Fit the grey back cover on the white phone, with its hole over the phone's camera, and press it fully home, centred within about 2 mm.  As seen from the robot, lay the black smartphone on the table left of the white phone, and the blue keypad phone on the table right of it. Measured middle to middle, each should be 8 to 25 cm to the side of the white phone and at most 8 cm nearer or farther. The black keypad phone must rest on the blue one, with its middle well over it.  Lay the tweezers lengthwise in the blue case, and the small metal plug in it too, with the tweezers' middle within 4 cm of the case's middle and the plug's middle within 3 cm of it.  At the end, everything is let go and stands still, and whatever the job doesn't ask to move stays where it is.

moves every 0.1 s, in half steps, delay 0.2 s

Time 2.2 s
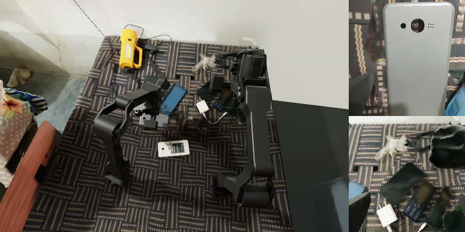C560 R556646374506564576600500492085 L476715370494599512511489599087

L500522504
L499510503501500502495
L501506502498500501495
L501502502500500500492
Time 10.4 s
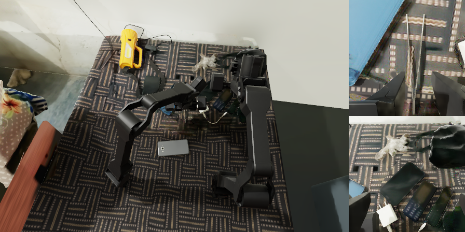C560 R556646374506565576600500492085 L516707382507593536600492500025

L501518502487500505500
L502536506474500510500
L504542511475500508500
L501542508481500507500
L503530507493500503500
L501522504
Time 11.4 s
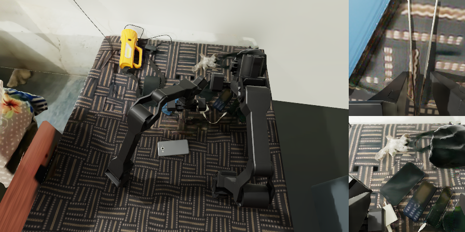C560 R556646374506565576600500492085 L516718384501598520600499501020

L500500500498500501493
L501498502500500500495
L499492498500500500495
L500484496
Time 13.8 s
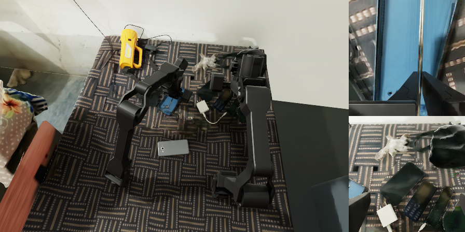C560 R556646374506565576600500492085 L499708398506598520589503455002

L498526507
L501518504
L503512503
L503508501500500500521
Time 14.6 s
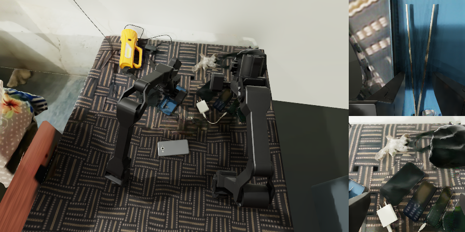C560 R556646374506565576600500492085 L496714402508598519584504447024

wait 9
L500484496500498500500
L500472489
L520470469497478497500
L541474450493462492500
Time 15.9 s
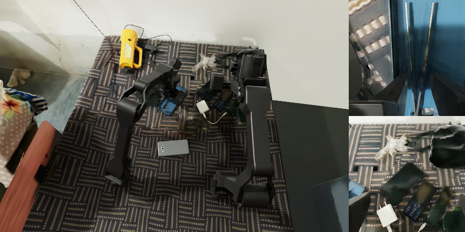C560 R556646374506565576600500492085 L496713401508598519584504447022

L563486426489442487500
L575494413486430486500
L581498406486424486500
L583502403484422487500
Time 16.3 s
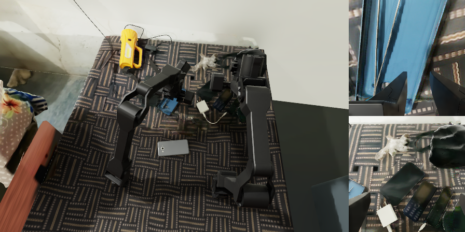C560 R556646374506565576600500492085 L505709391508598516596497473022

L571508419487432488500
L561510431489442489500
L539512452493462492500
L528510468494474496500
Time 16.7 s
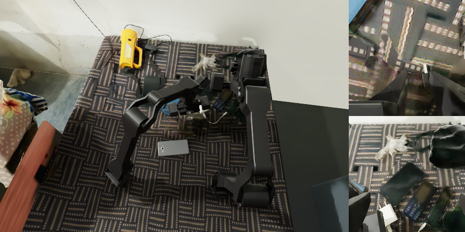C560 R556646374506565576600500492085 L521710373508599511597490524022

L512506487497488499500
L503502497
hold
hold
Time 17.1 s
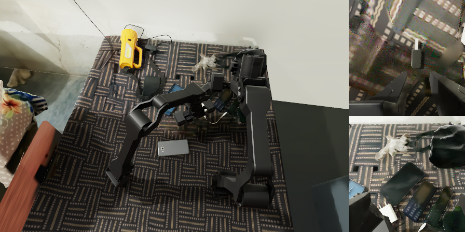C560 R556646374506565576600500492085 L525711367509599509591488539022

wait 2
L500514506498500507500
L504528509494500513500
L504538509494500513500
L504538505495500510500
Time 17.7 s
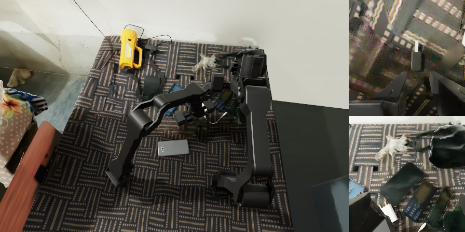C560 R556646374506565576600500492085 L525713368506599509591491539022

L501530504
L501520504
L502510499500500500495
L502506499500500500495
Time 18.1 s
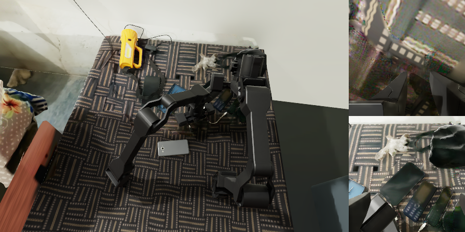C560 R556646374506565576600500492085 L526719369500600506592498539022

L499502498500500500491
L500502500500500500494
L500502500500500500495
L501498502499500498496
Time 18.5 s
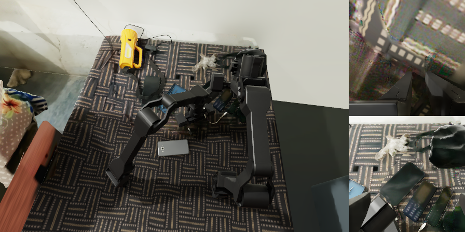C560 R556646374506565576600500492085 L526720369500600506592498539007

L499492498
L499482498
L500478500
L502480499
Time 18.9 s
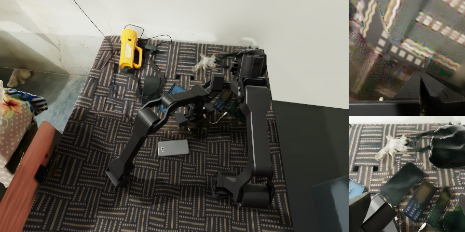C560 R556646374506565576600500492085 L526720369500600506592498540000

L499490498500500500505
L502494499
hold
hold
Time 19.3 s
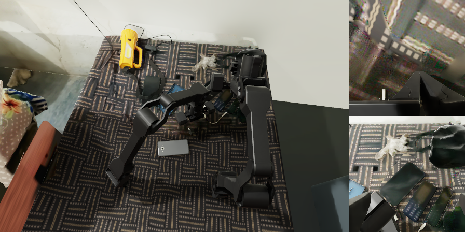C560 R556646374506565576600500492085 L526716369500600506592497540000

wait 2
R512500504 L499486498
R526500507 L499474496
R542500514 L492474473498504501514
R550498517 L488478453498506501509
R544500515 L482492438496506500518
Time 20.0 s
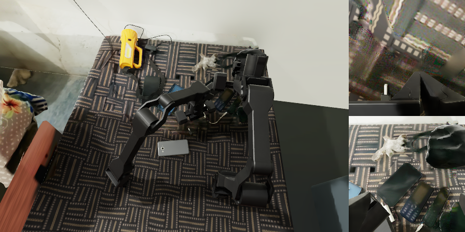C560 R559646375506565576600501491085 L525713368500600506592498539002

R534498510 L483500434496506500509
R516498507 L486506452497504499512
R505500502 L491510465
L496504484
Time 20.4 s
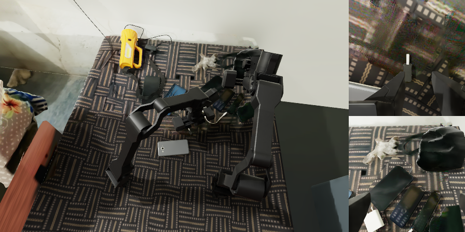C560 R567646378506565576600501491085 L522712356501600503594498535025

L499502496
hold
hold
hold
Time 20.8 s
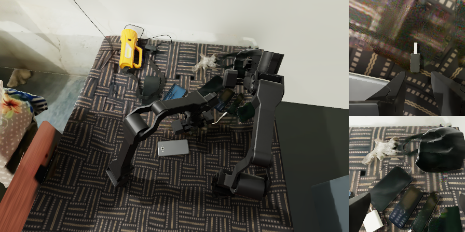C560 R568646378506565576600501491085 L522712353501600503594498535025

hold
L500516500501502502500
L499532498501502504500
L500538500503502503500
L501536502
L501528502
L501520502
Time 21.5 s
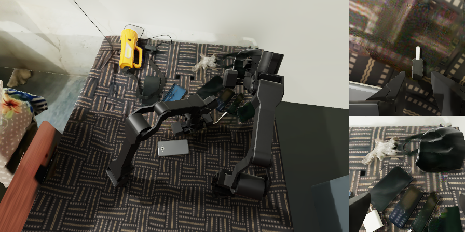C560 R568646378506565576600501491085 L522718353500600504594499534025

L500510500501500502495
L500504500501500502495
L500502500500500500490
L500500500500500500492
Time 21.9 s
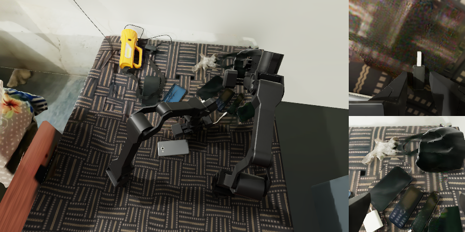C560 R568646378506565576600501491085 L521721354499600505594499534019

L502500499500500500493
L500500500500500500495
L500492500500500500495
L499484498500500500495
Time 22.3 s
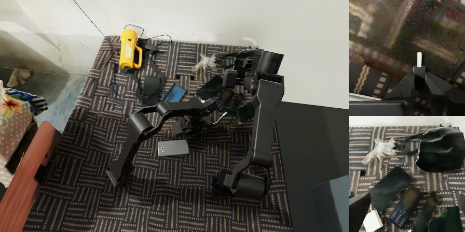C560 R568646378506565576600501491085 L521721354499600505594499534008

L499480498500500500495
L500478500500500500495
L500488500500500500505
L500496500
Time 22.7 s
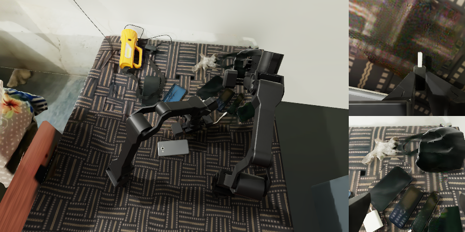C560 R568646378506565576600501491085 L521718353499600505594499534008

hold
hold
hold
hold
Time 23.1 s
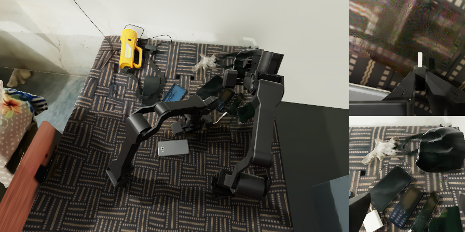C560 R568646378506565576600501491085 L521717353499600505594499534008

L493496516503510501500
L486492531504520500500
L469486564507538502500
L454484586510552505500
L446480609514564503500
L440480616515572505500
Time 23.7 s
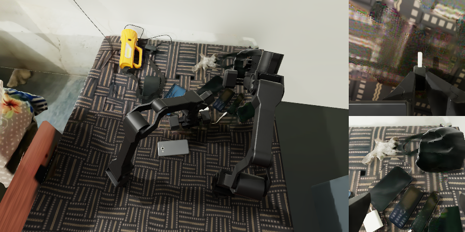C560 R568646378506565576600501491085 L517716362500600508599499516008

L441480618515572505500
L442478615515572505500
L456490590512556504500
L467500569509540501500
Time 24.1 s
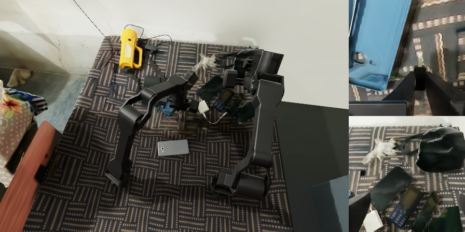C560 R568646378506565576600501491085 L506712385504599517595502468008

L488516535503520501500
L498522516
L502518506
L501514502
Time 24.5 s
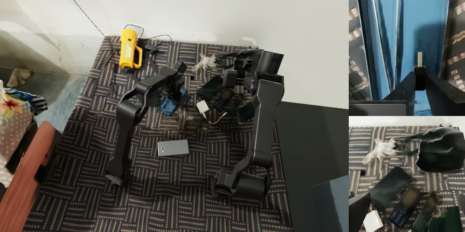C560 R568646378506565576600501491085 L501713396508598519584504446008

L499508503500500500514
L498504501500500500514
L500502500500500500509
hold
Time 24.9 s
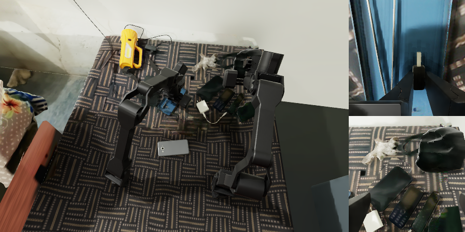C560 R568646378506565576600501491085 L501715396508598519584504446018

hold
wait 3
R500516504496506501500 L497480497
R497532510491510504500 L496462495
R496568519481520507495 L498426505
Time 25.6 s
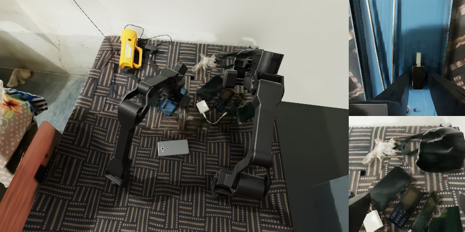C560 R567646378506565576600501491085 L501715396508598519584504446019

R497592525475528512495 L499404515501500497500
R495618532467536515493 L498390522
R496626534465540516500 L497388525500502496500
R494630534463540516493 L498416522
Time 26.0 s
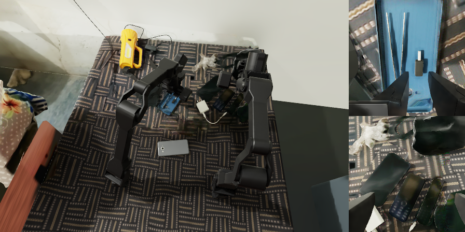C560 R567661382513575565597504476078 L501700398508598519584503447019

R492630535462540517500 L499446515
R495616532466536513494 L498480507
R494602528472532511500 L501494502
R496570519481522507500
